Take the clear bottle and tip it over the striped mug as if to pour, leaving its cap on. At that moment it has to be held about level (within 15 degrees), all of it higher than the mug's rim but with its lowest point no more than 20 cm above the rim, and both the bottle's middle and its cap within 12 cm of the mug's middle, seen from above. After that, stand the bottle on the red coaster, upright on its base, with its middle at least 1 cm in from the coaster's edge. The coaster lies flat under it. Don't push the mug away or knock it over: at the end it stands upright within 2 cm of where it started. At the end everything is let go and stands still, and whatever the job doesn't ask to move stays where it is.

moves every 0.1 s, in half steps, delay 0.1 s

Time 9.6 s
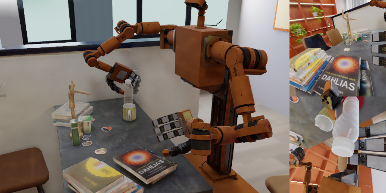C520 R471654692529542414405527482038e472560707 L518654520413537468456471585121e599638512

R501528498
R500516500
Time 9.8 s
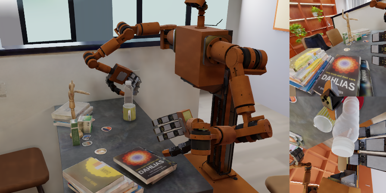C520 R471656692529543414406527481038e472561707 L518654520413537468456471585121e599638512

R500510500
R500510500
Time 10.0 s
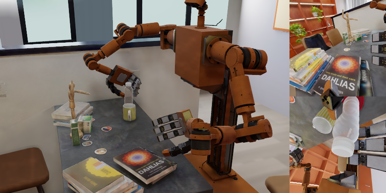C520 R471658692529543414406527481038e472563707 L518654520413537468456471585121e599638512

R500510500
R500508500
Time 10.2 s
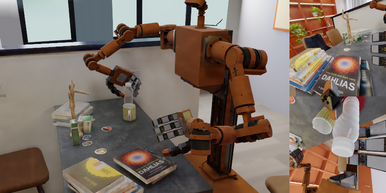C520 R471659692529542414406527481038e472564707 L518654520413537468456471585121e599638512

R500506500499502502540
R500502500499502502540
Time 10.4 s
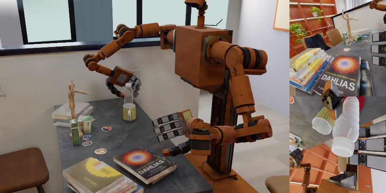C520 R471660692529542414406527482052e472564707 L518654520413537468456471585121e599638512

R500500500500500500519
R500500500500500500505
